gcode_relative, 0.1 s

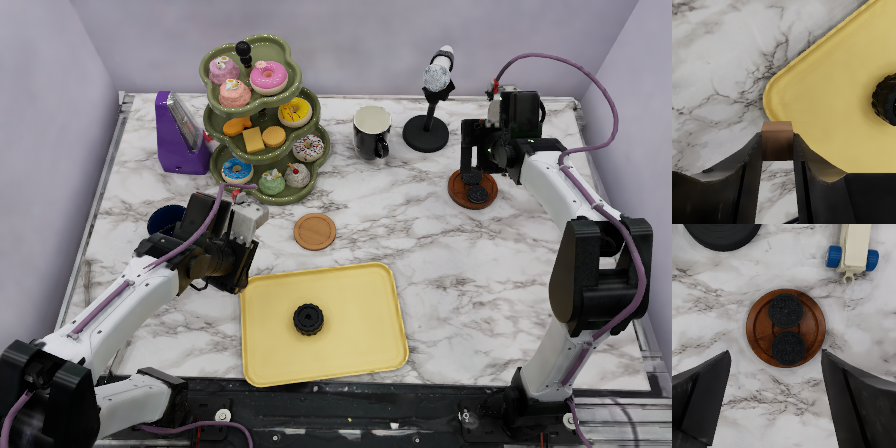R 477 -276 131, 71 4 -71, 5 -100 0, 75. L 236 198 83, 41 -30 -86, -48 -87 7, 24. Camera -165 16 955, 51 0 -86, 1 -100 0

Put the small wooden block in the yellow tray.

T1 G91 G1 X0.0 Y0.0 Z0.0 A0.0 B0.0 C0.0 S74.6
T2 G91 G1 X-3.0 Y-3.6 Z-2.3 A0.4 B-0.1 C-0.9 S0.0
